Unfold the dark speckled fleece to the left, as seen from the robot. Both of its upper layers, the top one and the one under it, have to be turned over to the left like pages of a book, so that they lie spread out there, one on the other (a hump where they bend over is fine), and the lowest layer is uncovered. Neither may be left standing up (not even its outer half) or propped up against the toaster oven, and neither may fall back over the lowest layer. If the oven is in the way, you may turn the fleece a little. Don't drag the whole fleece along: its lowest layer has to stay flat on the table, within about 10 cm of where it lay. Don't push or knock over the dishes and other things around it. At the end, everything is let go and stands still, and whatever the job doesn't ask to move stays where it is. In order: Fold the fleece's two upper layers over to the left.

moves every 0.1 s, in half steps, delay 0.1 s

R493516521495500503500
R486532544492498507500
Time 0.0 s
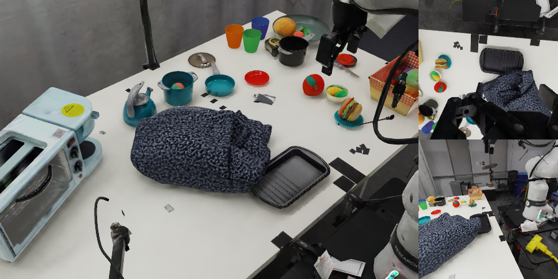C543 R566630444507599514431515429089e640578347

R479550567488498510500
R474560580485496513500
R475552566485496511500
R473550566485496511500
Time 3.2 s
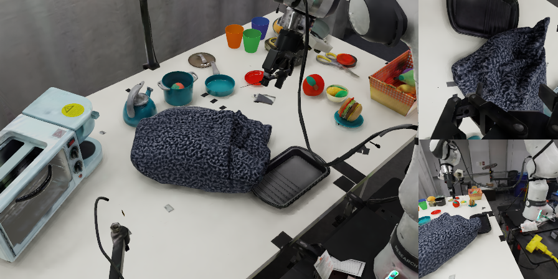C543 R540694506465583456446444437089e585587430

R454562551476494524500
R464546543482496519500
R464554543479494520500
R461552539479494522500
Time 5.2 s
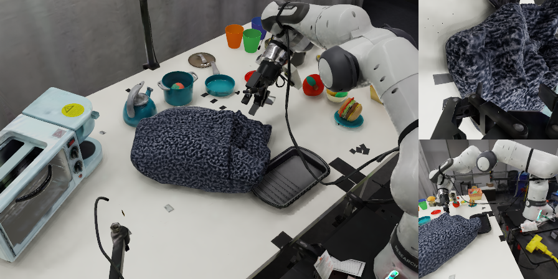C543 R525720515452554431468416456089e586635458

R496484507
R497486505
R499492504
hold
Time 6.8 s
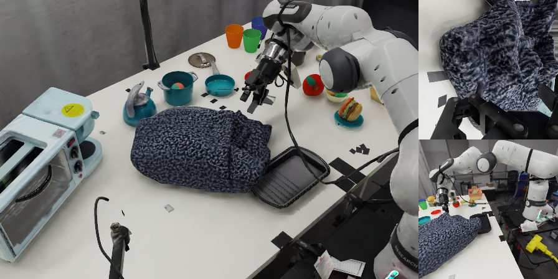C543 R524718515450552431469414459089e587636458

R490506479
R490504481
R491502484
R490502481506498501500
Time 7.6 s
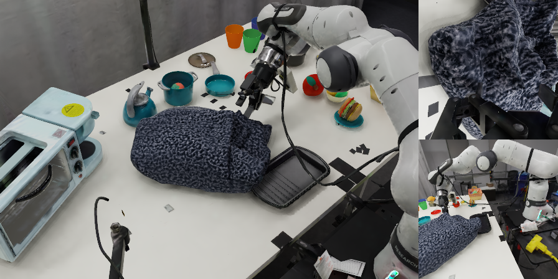C543 R520720511451551430469414459089e585634457

R499510487506500501500
R499514487506500501500
R498516489506500501500
R498514489506500501500
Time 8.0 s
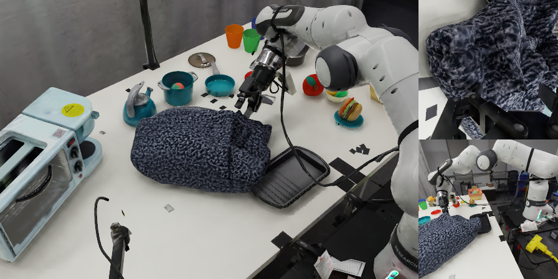C543 R520721510451551429469414459089e584634457

R496516489508498502500
R494518489508498502500
R494516490508498502500
R494520489506500501500
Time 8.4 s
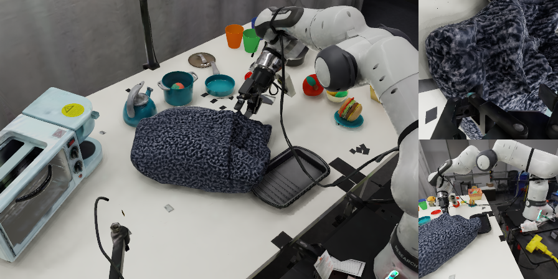C543 R519723509451551430469414459089e584634456

R494524489506500501500
R494526489506500501500
R493530486506498501500
R491534484506498501500
R489536483506498501500
R488540481506498501500
R488544481506498501500
R486546481506498501500
R484550478506498501500
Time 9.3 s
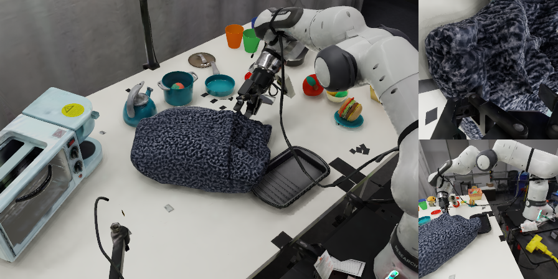C543 R519723509451551430469414459089e584634456

R500500500500500500500
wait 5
R496502489504498501500
R494500478506498501500
R492500470506498499500
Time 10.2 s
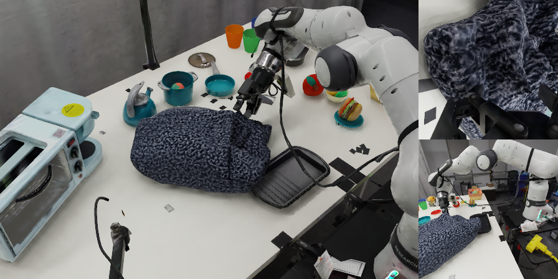C543 R519723509450551430469414460089e583633456

R490502463506498499500
R489504455506496499500
R490504453506496499500
R494504454506498499500
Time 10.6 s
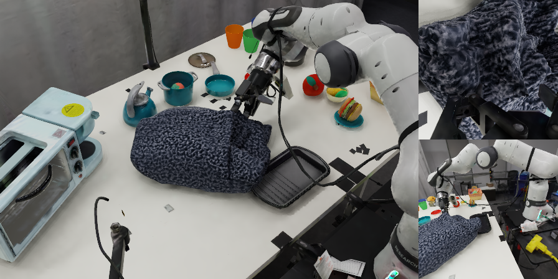C543 R516722505450551430469414460089e582630455

R496504454506498499500
R500500461506498499500
R502496470506498499500
R506478475507498504500
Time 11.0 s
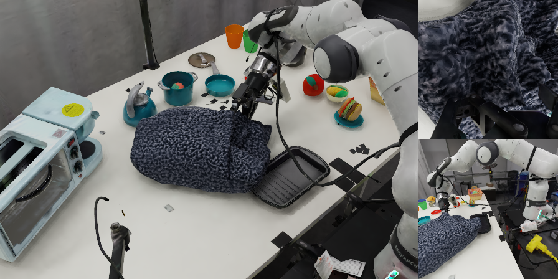C543 R514723502451551430469414459089e581625454

R506462475508496508500
R507450475512494513493
R509440477515494518493
R512440482514492519481
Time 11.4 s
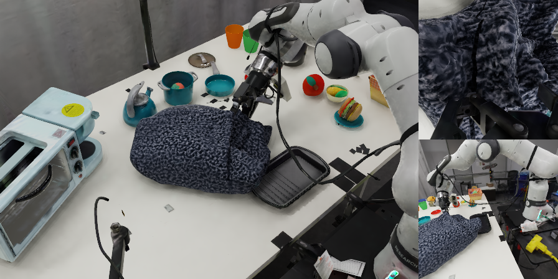C543 R515719501450552430473414456082e581621452

R514444485516494522486
R515452489514494519474
R513460488512496519484
R512470492509498514460
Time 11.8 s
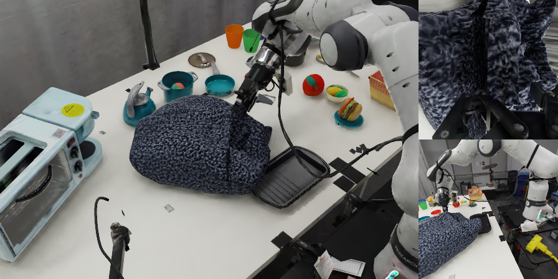C543 R516713501448552432482415450058e583616451

R510476494506498510460
R506482491505500507460
R504486491503500507460
R504486491503500507462
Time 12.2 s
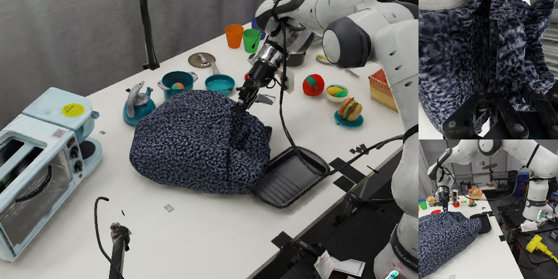C543 R517711502448551432483416449038e583615451

R504486491503500507464
R504486491503500505464
R504486491503500505464
R504488491503500505490
R504490491
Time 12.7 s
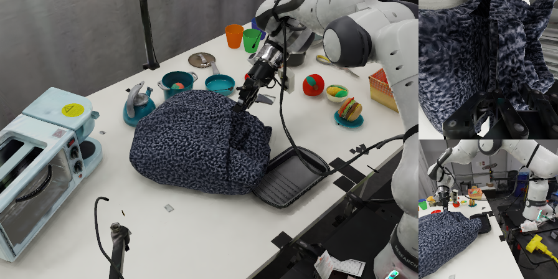C543 R517711501447551432484416449037e584614450

R506494493
R505498497
hold
hold
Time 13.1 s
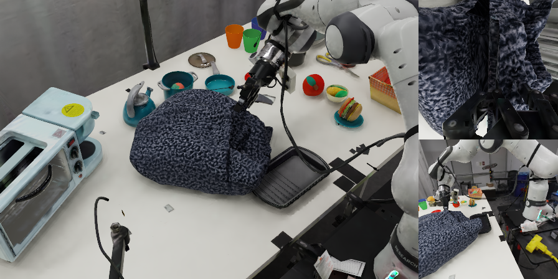C543 R517709500446551433485416448036e584612450

R502502502
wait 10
R497482493507498497490
R495462485516498493490
R492440470523496491490
R487420454532496486490
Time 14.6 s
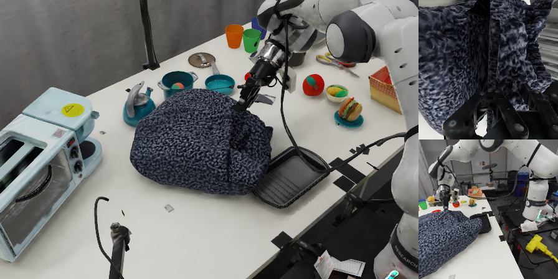C543 R517708500447553434485418445036e584607447

R485410439534494485490
R485410427536496483490
R488416415537496481490
R491424410537498481490
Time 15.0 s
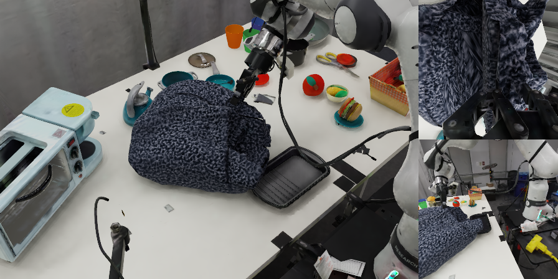C543 R513696494452566443483429432036e584593435

R491432402535500479490
R490438397535500479490
R489446393535502479490
R487452393535502479490
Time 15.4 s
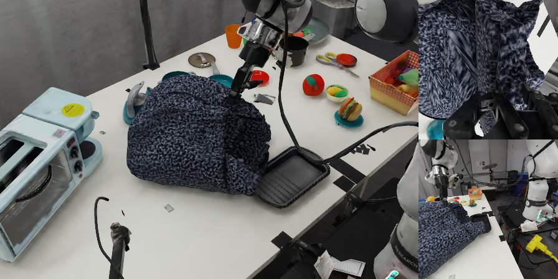C543 R511688484457577453481441421036e586580421

R493466419526504485490
R493472419526504485490
R491478418528504486490
R497484438523504487490
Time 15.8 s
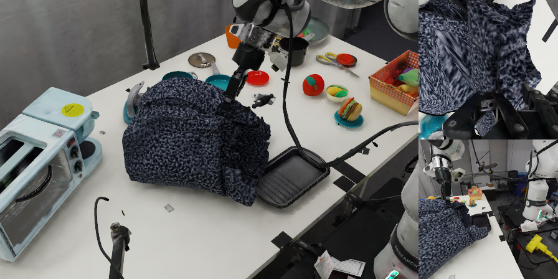C543 R507683471463586465478456413036e591571406

R493486427523504487490
R491486420526504485490
R495490438521504488490
R490494426521504488490
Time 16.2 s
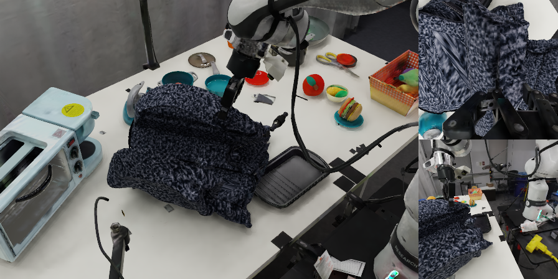C543 R505682461469591474476466409036e595568397

R486498421523504489490
R490498441519504490490
R488504432521502490490
R487508428523502491490
